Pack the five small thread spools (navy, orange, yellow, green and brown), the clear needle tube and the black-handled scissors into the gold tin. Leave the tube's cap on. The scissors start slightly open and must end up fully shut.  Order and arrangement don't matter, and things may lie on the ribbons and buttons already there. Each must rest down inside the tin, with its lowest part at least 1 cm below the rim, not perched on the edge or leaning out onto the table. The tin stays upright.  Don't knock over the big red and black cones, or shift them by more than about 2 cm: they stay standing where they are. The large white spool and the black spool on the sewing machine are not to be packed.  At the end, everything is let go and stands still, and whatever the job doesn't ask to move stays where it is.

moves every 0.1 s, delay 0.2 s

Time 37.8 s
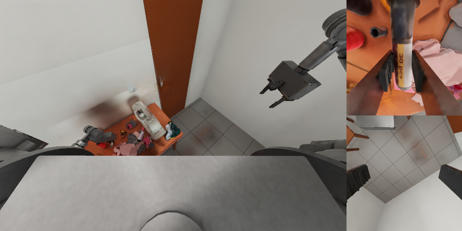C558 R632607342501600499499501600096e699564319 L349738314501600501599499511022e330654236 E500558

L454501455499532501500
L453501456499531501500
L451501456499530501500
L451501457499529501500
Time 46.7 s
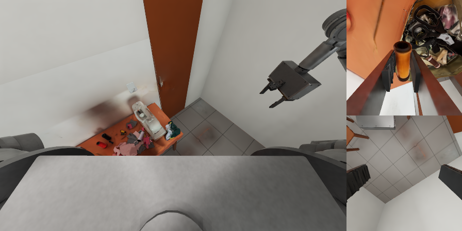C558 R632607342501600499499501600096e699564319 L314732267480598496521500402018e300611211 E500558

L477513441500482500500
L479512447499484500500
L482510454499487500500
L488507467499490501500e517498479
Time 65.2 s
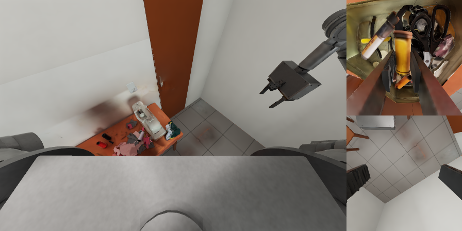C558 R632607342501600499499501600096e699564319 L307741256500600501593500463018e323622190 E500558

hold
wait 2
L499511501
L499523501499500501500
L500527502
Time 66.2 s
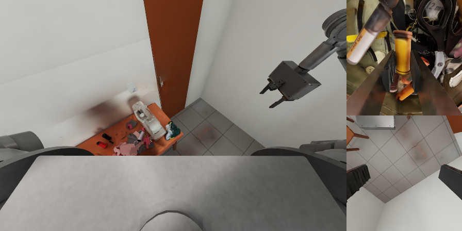C558 R632607342501600499499501600096e699564319 L306755255499600500592501462018e325628194 E500558

L500510500
L501505500500500500514
L501501501500500500509
hold
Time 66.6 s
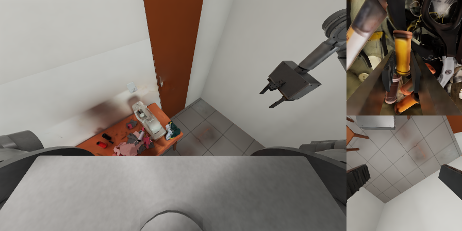C558 R632607342501600499499501600096e699564319 L306758255499600500592501462027e326631195 E500558

hold
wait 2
L501484500
L501468501
L512460512500507500509
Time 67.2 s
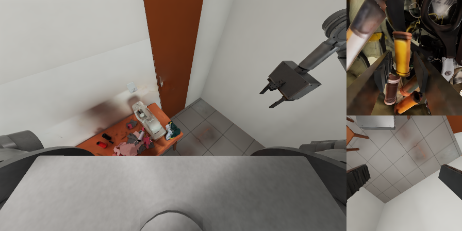C558 R632607342501600499499501600096e699564319 L307753256499600500592500462028e324628194 E500558

L524456524500515500509
L535472535500522500500
L541490543500527500500
L542497549501528499500
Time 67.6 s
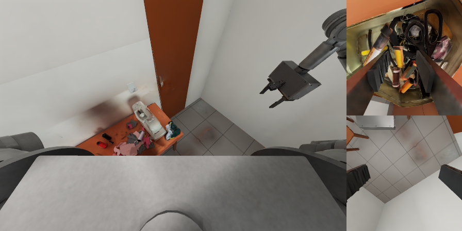C558 R632607342501600499499501600096e699564319 L316740265499600499583500444036e320625197 E500558

L540498551501528499500
L533497555501528500500
L527497560501528500500
L520498563500529500500
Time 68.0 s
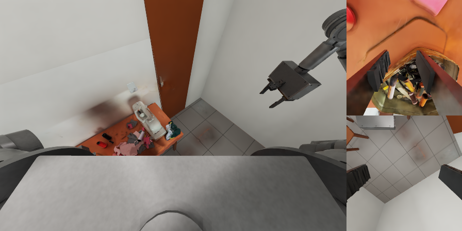C558 R632607342501600499499501600096e699564319 L332739286500600500552500415036e313633215 E500558

L514497565500531500500e492516567
L508497560501527500500e496511558
L504498554501522500500
L501498539501516500500
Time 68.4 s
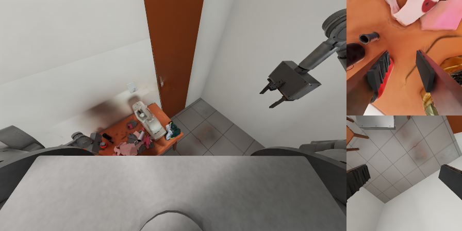C558 R632607342501600499499501600096e699564319 L339739312501600500511500401036e309639239 E500558

L500498527501510500500
L500499512500505500500
L500499504
hold
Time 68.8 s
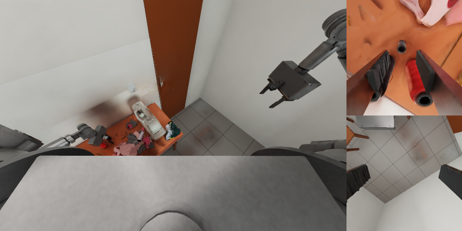C558 R632607342501600499499501600096e699564319 L339738324500600500494500400036e309641252 E500558

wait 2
L500514499
L499527499
L500527499
L500522500
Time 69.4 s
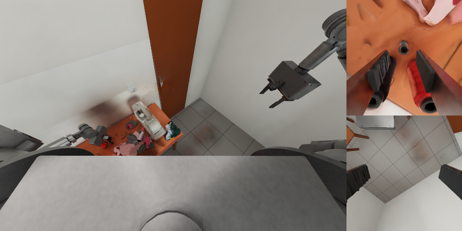C558 R632607342501600499499501600096e699564319 L339744324500600500493500400036e310642252 E500558

L500516500
L501512500
L501507500500500501494
L500502500500500501494
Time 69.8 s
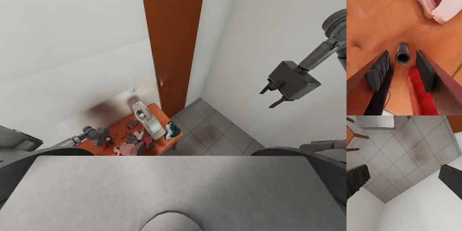C558 R632607342501600499499501600096e699564319 L339752324500600500493500400036e313645253 E500558

L500500500500500500488
L500500500500500500488
L500500500500500500488
L500500500500500500488
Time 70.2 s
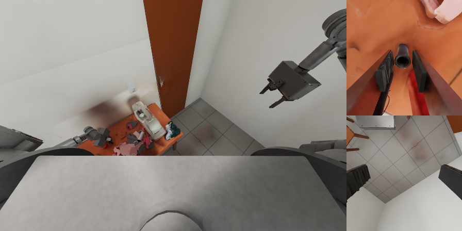C558 R632607342501600499499501600096e699564319 L339752324500600500493500400023e314646253 E500558

L500500500500500500491
L500500500500500500492
L500500500500500500495
L500483500500500500495
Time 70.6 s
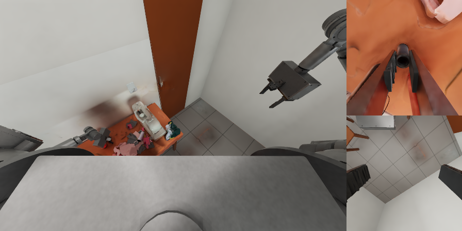C558 R632607342501600499499501600096e699564319 L339752324500600500493500400015e313645253 E500558

L500466500500500500504
L497451494
L494442487
L486458466
